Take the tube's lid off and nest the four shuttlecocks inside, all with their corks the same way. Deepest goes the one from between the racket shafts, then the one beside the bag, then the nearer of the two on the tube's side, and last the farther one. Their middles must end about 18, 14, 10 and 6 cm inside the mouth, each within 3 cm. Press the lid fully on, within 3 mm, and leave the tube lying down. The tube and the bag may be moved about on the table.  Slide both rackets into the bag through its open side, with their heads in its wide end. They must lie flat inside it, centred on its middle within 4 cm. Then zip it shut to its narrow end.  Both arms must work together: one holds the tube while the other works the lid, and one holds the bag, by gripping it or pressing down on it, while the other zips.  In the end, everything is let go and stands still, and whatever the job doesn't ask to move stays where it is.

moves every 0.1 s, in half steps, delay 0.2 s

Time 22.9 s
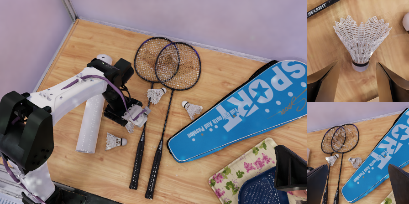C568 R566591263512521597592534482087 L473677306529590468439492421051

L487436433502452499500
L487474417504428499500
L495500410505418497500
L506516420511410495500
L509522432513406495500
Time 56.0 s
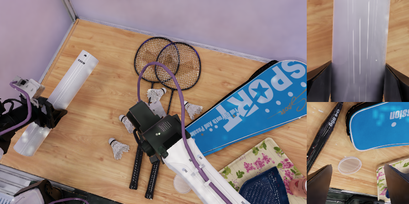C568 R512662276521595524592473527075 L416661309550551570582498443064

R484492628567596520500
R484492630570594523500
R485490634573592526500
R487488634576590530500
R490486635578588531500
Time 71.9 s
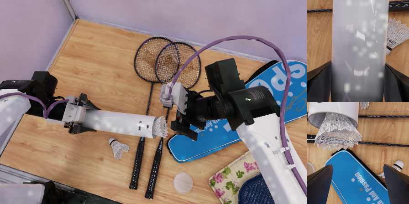C568 R518641290437576515519497598073 L453660296588547491483513402064

R583582526472574472500 L495498514504496499500
R588586545475582469500 L497498511
R581590557477584469500 L498498509
R574604561474584472500 L500498506
R546602566477562481500
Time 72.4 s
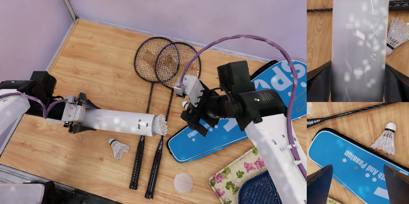C568 R533655300463588529556496583073 L453660297588547493484515402064

R524584576483542490500
R506540556493524498500
R500508525497516503500
R498490492495510505500
R497484488493508506500
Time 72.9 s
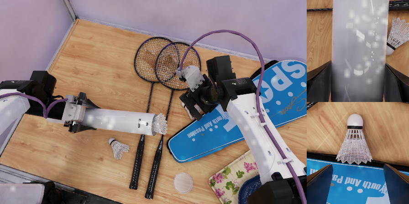C568 R538671313477593529570495571073 L453660297588547493485515402064

R496484486493508506500
R496484485493508506500
R497488482493506506500
R499492482493504504500
R498492484495502503500
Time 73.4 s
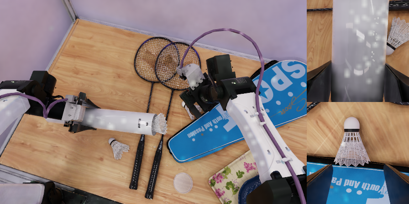C568 R538670313477593530572496569073 L453660297588547493485515402064

R497490488
R495488495
R496488499
R496488501
R497488503
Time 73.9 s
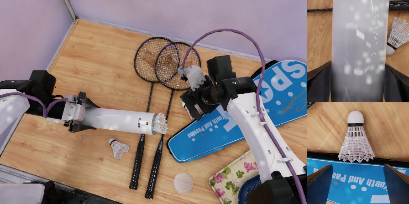C568 R538670311477594526573499568073 L453659298588547494485516402064

R499490502
R499496502
hold
R501504502
R501506502
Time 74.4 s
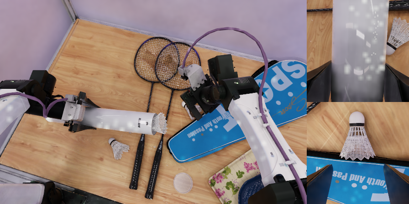C568 R538668311476593528573499568073 L453659298588547494485515402064

R499504502
R499506502
R501504502
R501504502
R501504502
R501504502
R497530503
R493548506500498500500
R493562504
R490564503
R491564504
R489562507
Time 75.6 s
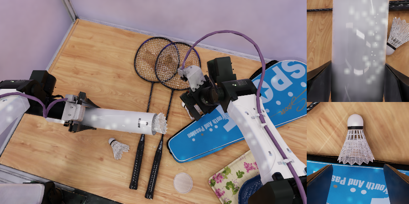C568 R537672312476592530573497568073 L453659298588547494485515402064

R488566503493498498500
R489566499491498498500
R488564495491498498500
R488562493491498498500
R488560493491498498500
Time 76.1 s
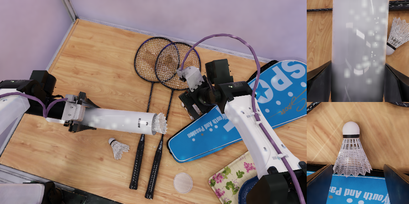C568 R537676314475592532573496568073 L453659298588547493485515402064

R487560491491498498500
R487556489489498499500
R488550487489498499500
R488546487489498499500
R488542487491498498500
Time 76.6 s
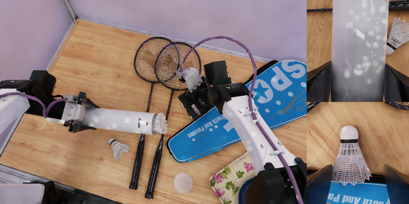C568 R537678315475592532573496568073 L453659298588547493485515402064

R488540487491498498500
R488542487491498498500
R490540486491498498500
R495530487491500498500
R500512494
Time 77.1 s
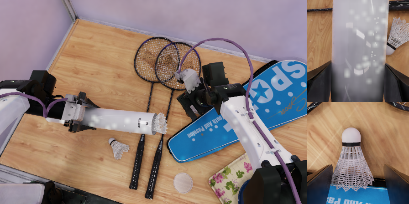C568 R535682314475592529572497569073 L453659298588547493485515402064

hold
R502492501
R502492501
R502492501
R502492501
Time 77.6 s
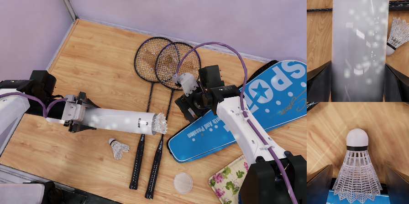C568 R535685313475593527572499569073 L453659298588547493485515402064

R502492501
R502492501
R502492501
R502492501
R502492501
R503492503
R501494504
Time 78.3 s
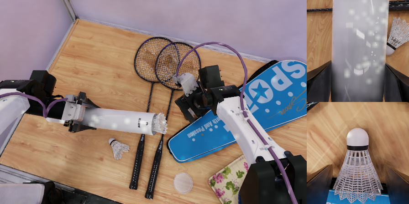C568 R535685313476593527572499569073 L453659298588547493485515402064

R501494504
R501496502
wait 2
R500498500502500499494
R500498500502500499494
R500498500502500499488
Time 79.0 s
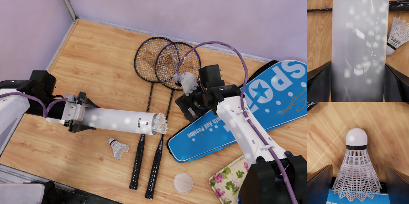C568 R535684313476593527573499569073 L453659298588547493485515402064

R500498500502500501488
R500498500502500501488
R500498500501500502488
R500498500501498502488
R498496501502498501488
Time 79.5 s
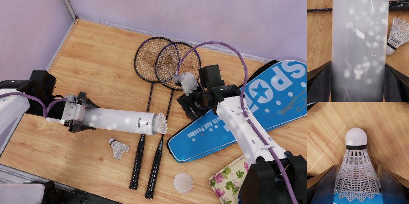C568 R535684313476593527573499569055 L453659298588547493485515402064

R498496501502498501488
R500496500501500502488
R499496502500500500494
R499498502500500500494
R504456493500498500494
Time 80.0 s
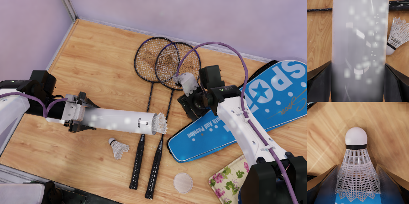C568 R535684313476593527573498569052 L453659298588547493485515402064

R512416482500500500504
R513378472500498500500
R509352464502496501500
R501354448499472498500
R491374428493450496500
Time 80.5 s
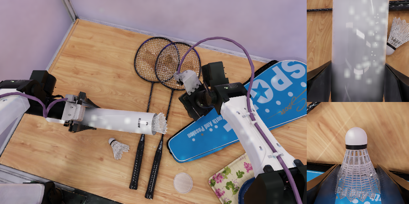C568 R536670311476592530573497569052 L453659298588547493485515402064

R481396412486432493500
R471408398481422490500
R463420390481418490500
R454426386481414490500
R450460387480434493500
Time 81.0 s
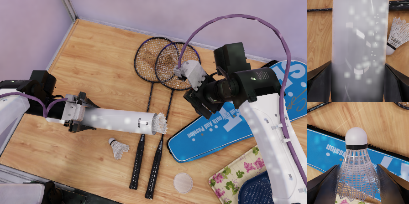C568 R534644303470592525548492588052 L453659298588547493485515402064

R449482393480458493500
R447512400478478495500
R445518407482488496500
R462514435489494499500
R477508469
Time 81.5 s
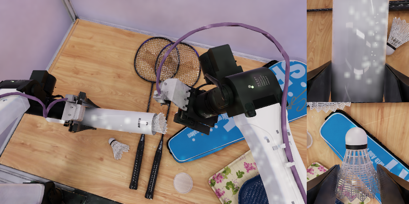C568 R524638285468594510521497598052 L453659298588547493485515402064

R493508496
R497514503
R500516500493502498500
R499516498493502498500
R499516498493502498500
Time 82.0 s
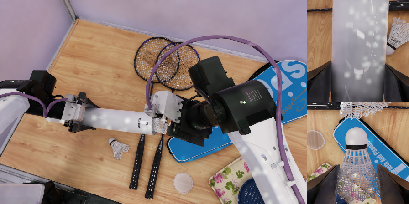C568 R521636281467594510520496598052 L453659298588547493485515402064

R499516498493502498500
R499516498493500498500
R499514498493500498500
R499514498
R501510498
